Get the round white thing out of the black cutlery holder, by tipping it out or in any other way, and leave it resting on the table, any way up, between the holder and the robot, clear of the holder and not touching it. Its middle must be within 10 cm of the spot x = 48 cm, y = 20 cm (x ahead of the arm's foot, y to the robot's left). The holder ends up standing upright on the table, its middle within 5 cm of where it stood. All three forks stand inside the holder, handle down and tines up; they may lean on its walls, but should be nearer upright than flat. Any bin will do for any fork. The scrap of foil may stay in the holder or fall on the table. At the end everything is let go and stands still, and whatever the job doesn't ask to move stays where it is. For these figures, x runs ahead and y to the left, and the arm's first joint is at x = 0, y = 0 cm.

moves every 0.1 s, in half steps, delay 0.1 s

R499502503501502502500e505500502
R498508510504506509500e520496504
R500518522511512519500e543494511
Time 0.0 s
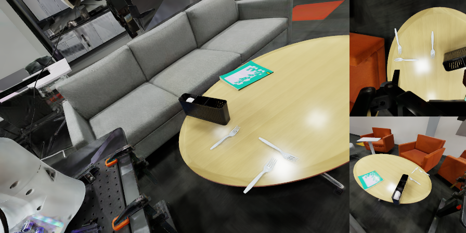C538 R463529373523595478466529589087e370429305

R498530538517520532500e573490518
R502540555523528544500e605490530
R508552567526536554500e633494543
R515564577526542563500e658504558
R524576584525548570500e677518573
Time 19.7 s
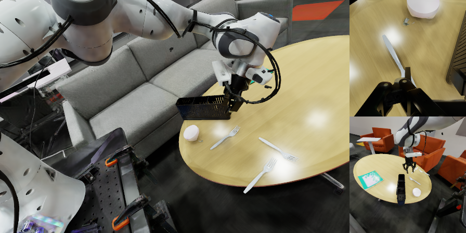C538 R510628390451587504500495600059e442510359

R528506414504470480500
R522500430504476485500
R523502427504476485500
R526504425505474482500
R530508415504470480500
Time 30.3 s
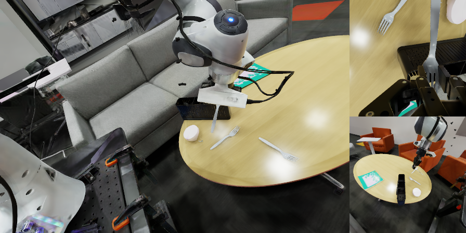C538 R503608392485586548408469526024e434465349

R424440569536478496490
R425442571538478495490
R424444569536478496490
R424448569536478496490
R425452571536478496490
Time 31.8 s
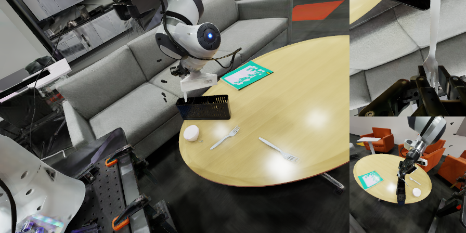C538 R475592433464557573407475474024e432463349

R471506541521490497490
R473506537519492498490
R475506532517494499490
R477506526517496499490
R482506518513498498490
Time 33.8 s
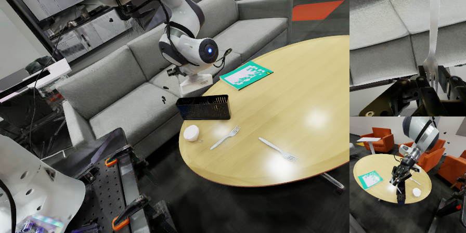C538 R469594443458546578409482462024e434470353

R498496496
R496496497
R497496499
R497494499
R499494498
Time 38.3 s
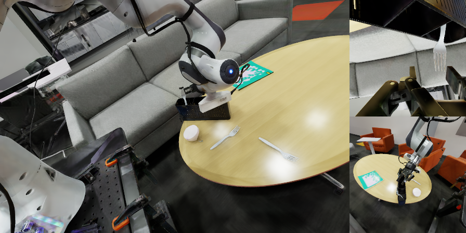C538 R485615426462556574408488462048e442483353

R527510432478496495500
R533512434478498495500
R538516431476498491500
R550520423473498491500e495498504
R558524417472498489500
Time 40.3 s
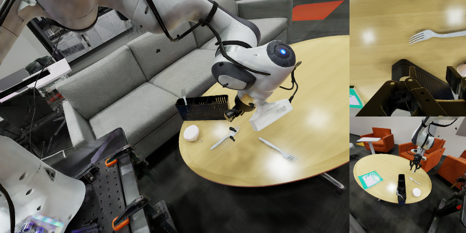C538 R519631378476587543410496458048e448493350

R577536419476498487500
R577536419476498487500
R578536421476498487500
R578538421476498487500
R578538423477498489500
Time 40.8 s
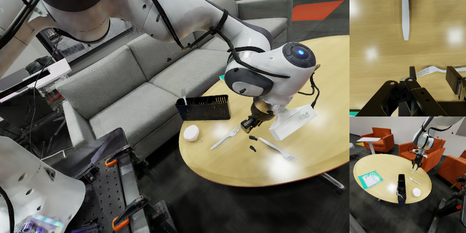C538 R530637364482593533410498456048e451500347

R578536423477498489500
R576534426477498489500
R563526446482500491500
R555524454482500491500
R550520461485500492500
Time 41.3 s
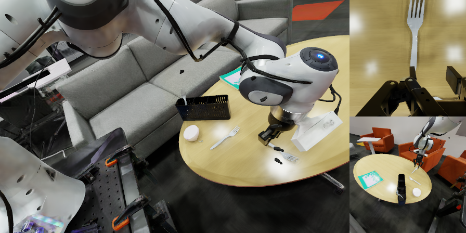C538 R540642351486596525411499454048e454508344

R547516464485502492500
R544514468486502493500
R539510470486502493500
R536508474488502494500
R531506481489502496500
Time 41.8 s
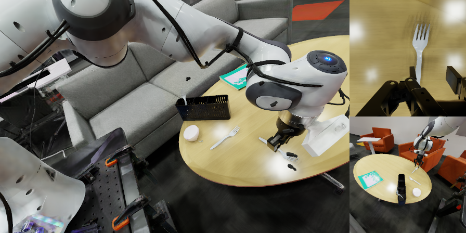C538 R545645346489597520411500454048e455512342

R529504482491502495500
R529504482491502495500
R529504482489502496500
R529504482489502496500
R526502485491504495500
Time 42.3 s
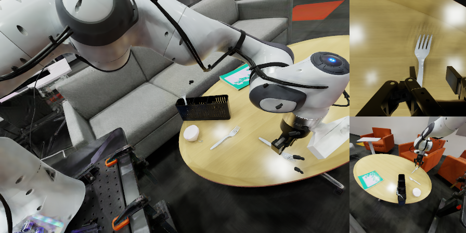C538 R547646344490598519412500453048e456514340

R522502490492504497500
R518500491492504497500
R517498494492504497500
R517498494492504497500
R517496494492504497500e503500492
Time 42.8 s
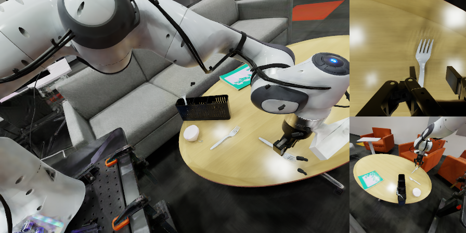C538 R548646343490598518411500453048e456515340

R513498496495502498500e503500492
R508500498
R504502503
hold
hold
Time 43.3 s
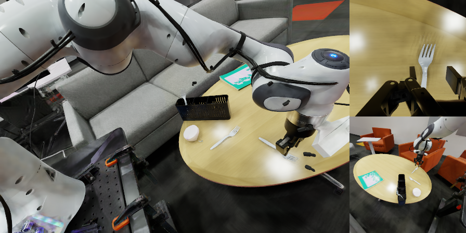C538 R550646342492599515411499454048e456516339

hold
hold
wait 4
R499516498
R499530498500502500500
R498538496
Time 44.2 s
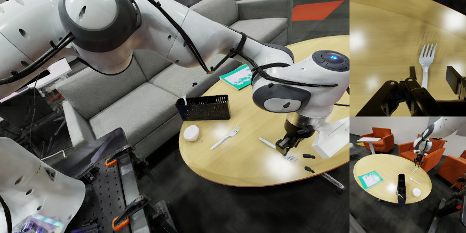C538 R549647343491598516411499455048e457517338

R500544496
R503542496
R504536500
R507526501
R505524502e507518481
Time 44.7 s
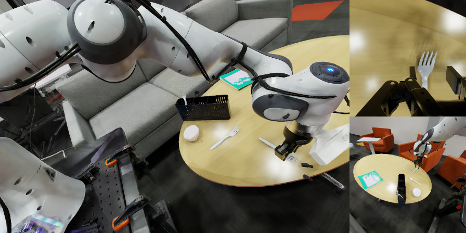C538 R549653342491598515411499455048e457521336

R505522502e506516480
R504522500
R504520498
R504518498
R500516500
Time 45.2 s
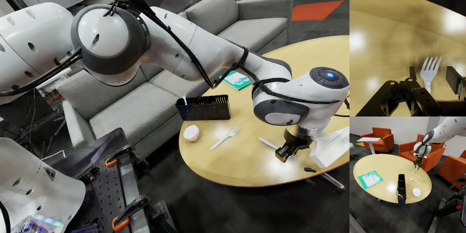C538 R549656342492598516411500455048e458523334

R500514500
R498510501
R498510501
R499508498498500501460
R499508498498500501460
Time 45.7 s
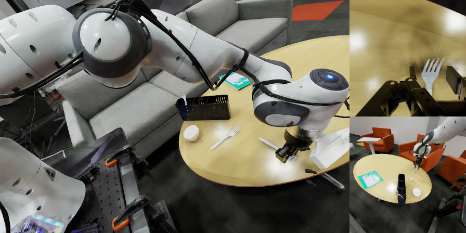C538 R549657342492598516411500455045e458524333

R499506498500500500460
R496502495500500500463
R494504496500500500473
R494504496500500500476
R494504496500500500476
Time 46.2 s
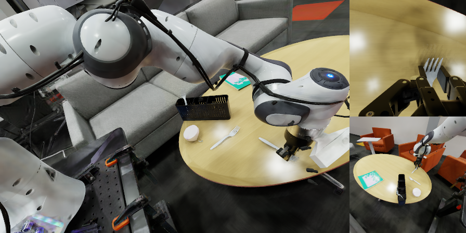C538 R550656342492598516411500455024e458523334

R494504496500500500476
R494504496
R494504496
R494504496
R494504496
R494504496
R494504496
R494504496
R494504496
R494504496
R494504496
R494504496
R494504496
R486462507495508504490
R475420518490518507490
R459396535485530514490
R449376551478538519490
R434376560476542525490
R426384558474546525490
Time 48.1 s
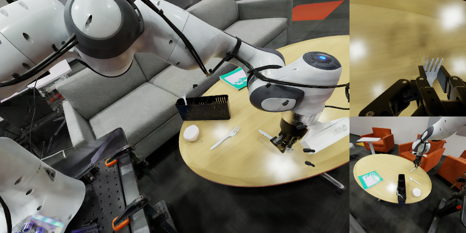C538 R547646349488599510405492471024e455516341

R424396550474548528490
R424402545474548528490
R428406543475550527490
R433406545474550525490
R434406547474550525490
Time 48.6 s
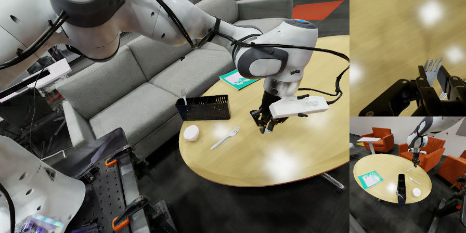C538 R535633361475597500403475501024e449507350

R436406551474548525490
R437406554474548525490
R441408557474548524490
R443410558474548524490
R445412557472548525490
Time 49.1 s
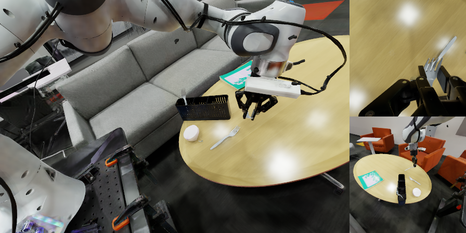C538 R524621371461592496413464533024e446504354

R443414558472546525490
R446416559472546525490
R444418560472546525490
R445420562472546525490
R442424565474546524490
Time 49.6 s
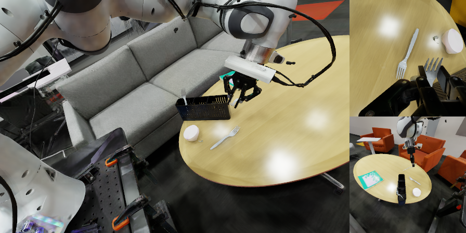C538 R514611382447585496432461562024e446503355

R442428570474548524490
R439432576476548525490
R437434581476550525490
R435438582476550525490
R435438582477550526490
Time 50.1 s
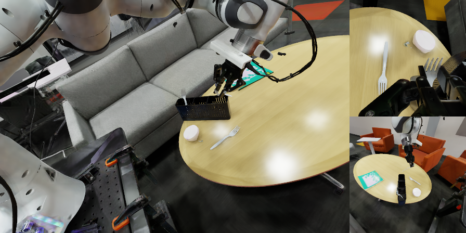C538 R504603393436577499458466584024e446503355

R433440583477548526490
R431442584477548526490
R430444585477548526490
R428446585477550526490
R424450587477550526490
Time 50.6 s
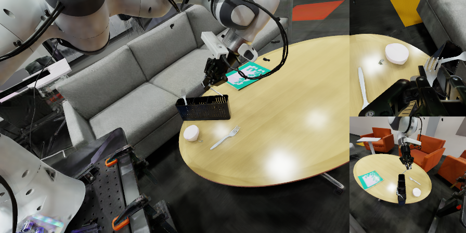C538 R494599407428569509489476596024e444503357

R421452586478550528490
R421456580478548528490
R428460572481544525490
R439464562483538521490
R457466545489528514490
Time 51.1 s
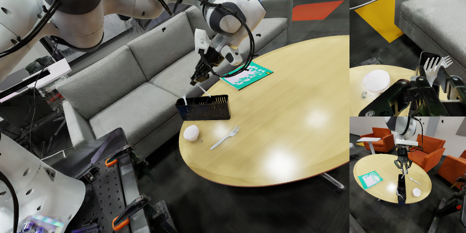C538 R483598420423561519516490598024e441501360

R464466537493524512490
R470466534494522510490
R470466534494522510490
R472466533495520509490
R473468533495518509490
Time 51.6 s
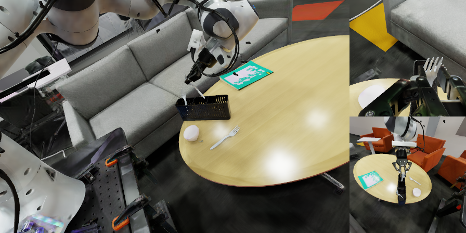C538 R478597425423558524527497596024e438499362

R476468529497516508490
R477468526497516508490
R477468526497516508490
R479468526496514506490
R482468522498512505490
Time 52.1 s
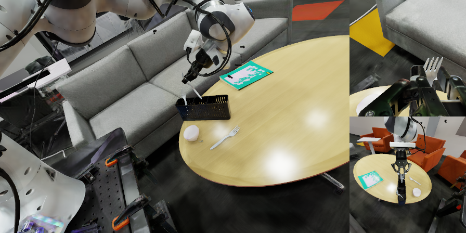C538 R476598427422557526532500595024e437498363

R486468518500510504490
R488468517502508504490
R491468513502508504490
R492470515502508504490
R492472511501506502490
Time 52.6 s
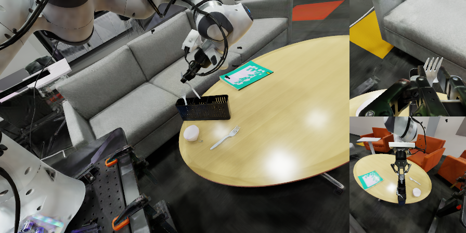C538 R475596428422556528535500594024e436496363

R494480507
R496490502
hold
R501504497
R504506498
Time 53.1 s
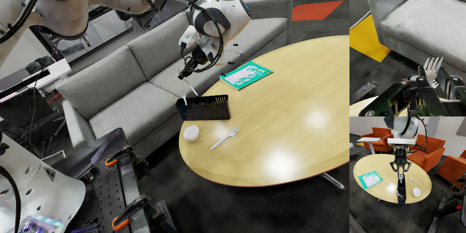C538 R474593430423556530536500593024e435493364

R504506498
R504504500
R504504500
R504504500
R504504500
R503504501
R503504501
R501504502
R500504500
R502504499
R502504499
R502504499
hold
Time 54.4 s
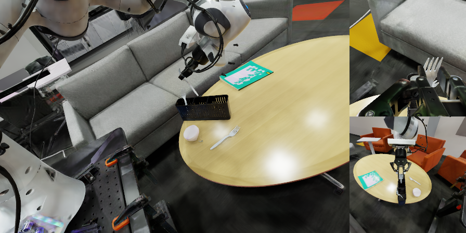C538 R475594430423556530536500593024e435494364

hold
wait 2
R499496498
R501526497
R504556494
R506582493
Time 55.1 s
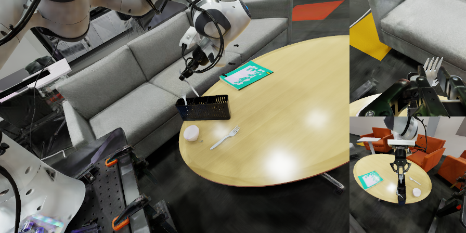C538 R475596429423557529536501593024e436497364

R510600493
R513608496
R516604501
R516594506
R517584507
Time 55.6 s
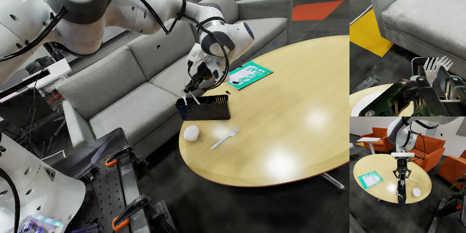C538 R475614427422556528536502593024e439508362

R515560508
R514542511
R512522512
R511508515
R509502514503504501524
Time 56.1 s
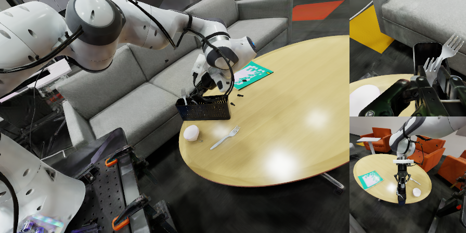C538 R476622426422556528534501594024e441517360

R508498512503504501524
R507500510501504502524
R506500508501504502517
R505500506500504500509
R504502505
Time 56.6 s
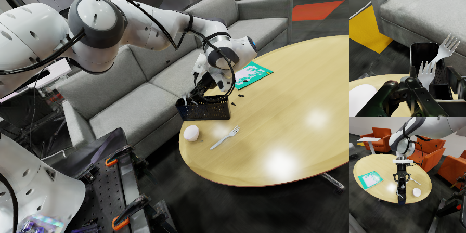C538 R477622427422555530535500594048e442518359

hold
hold
hold
hold
R498500496
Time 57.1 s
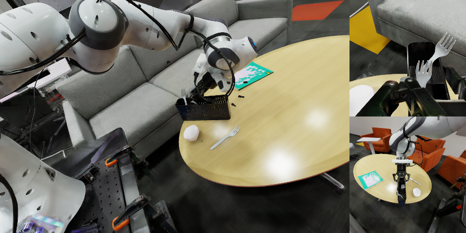C538 R477622428423556531537500593048e442517358

R497500495
R515456486
R533412480498496496500
R546388462499486485500
R554376446501478473500
R546392434502470466500
R533412429504466463500
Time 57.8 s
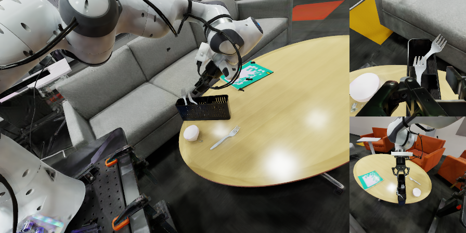C538 R489607422429567522527496596048e441508360

R521440428505464460500
R518460427504462458500
R519480424504462458500
R520490422507462459500
R524510420507462459500
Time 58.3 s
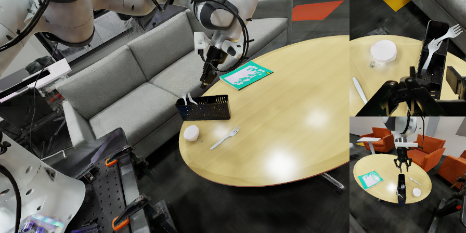C538 R496604413445583509505492600048e434496365

R525526417507462459500
R524540420506464462500
R520550422507466463500
R515540433506470471500
R515544438505472473500
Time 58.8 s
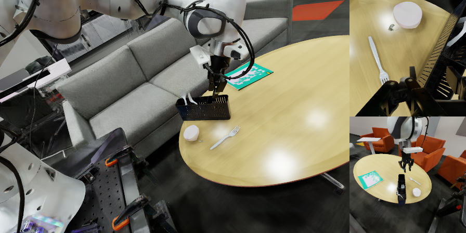C538 R503615401467594501481493598048e425493370

R517550443505474473500
R521560446505474473500
R514548460506482480500
R513556463507482481500
R519562465508482480500
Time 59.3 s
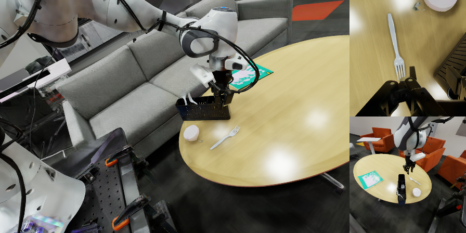C538 R507626393481598498469496595048e422496373

R522570463508480479500
R519560465507482481500
R518554467506484484500
R518544472507486486500
R517536476507488488500
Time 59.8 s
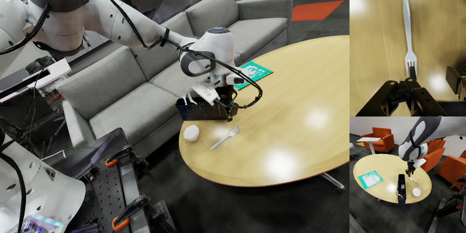C538 R510638389492600497460499592048e421502374

R517530479506488488500
R515522480506490490500
R516518482506492493500
R514508487506494495500
R515506489506494495500
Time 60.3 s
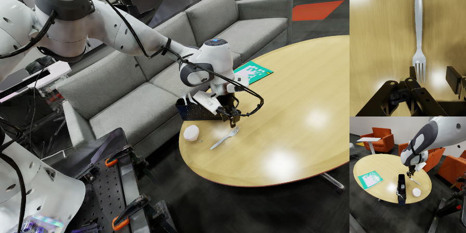C538 R511643386496600496457502590048e421505374

R515508490508492494500
R515510490508492494500
R515512489506492495500
R515508489506494495500
R514504491507494497500
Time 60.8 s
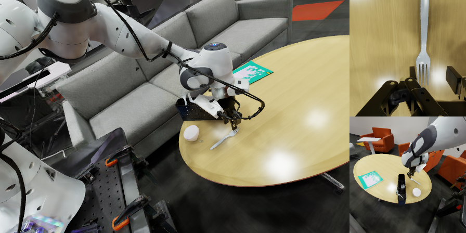C538 R511646385498600497455502590048e421507374

R513498494507496497500
R512496497505496497500
R512494497505496497500
R512494497505496497500
R509496496506496499500
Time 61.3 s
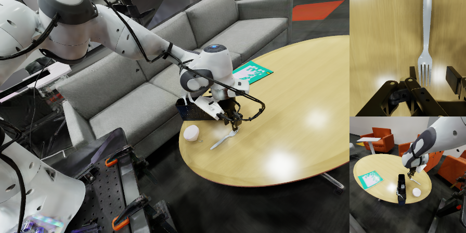C538 R512646385499600498455502589048e422507374

R506496495
R503496496
R498496501
R495496504
R494496507
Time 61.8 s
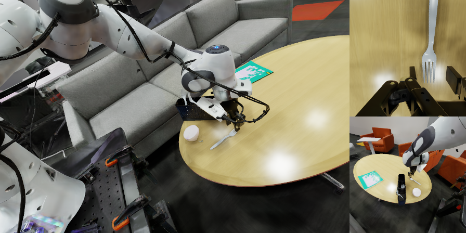C538 R514646384500600500453500589048e423507374

R495496504
R495496504
R497496504
R496496502
R497496499
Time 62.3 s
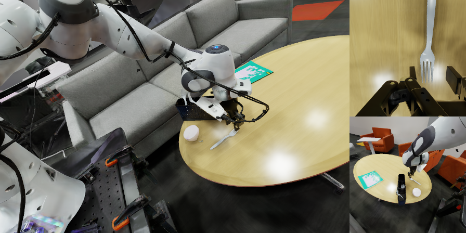C538 R513646385500600500453500588048e423507374

R496498497
R496498497
R496500495
R496500495
R496500495
R496498497
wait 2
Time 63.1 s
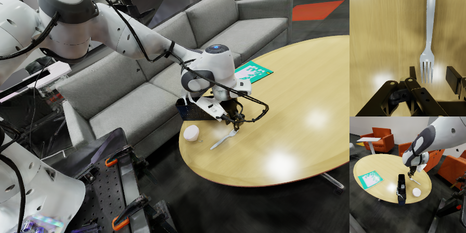C538 R513646384500600500454500589048e423507374

hold
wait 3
R500520500
R501534502
R501542502
R506548499
